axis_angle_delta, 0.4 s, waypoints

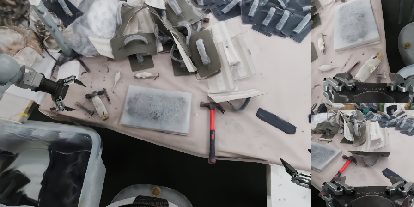R 299 -427 220, 75 35 -56, 42 -91 -1, 101. L 445 345 112, 13 -57 -81, -95 15 -26, 101. Camera 119 -5 870, 41 6 -91, 14 -99 0

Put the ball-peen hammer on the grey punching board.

left position: 2.9 -0.9 -4.2; rotation: 0.49 0.07 -0.87 30.2
